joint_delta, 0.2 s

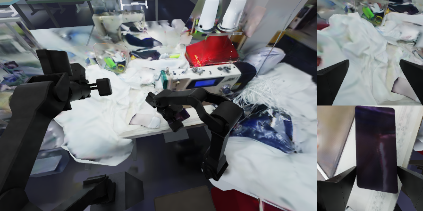R joints 32 108 65 -53 22 104, 290 -125 16, 12 -37 -92, -95 -32 0, 64. L joints -1 71 73 -44 0 0, 354 224 276, 75 -1 -66, -2 -100 0, 86. Camera -33 17 624, 58 -11 -81, -19 -98 0

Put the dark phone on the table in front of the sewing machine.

R497522531468488570459
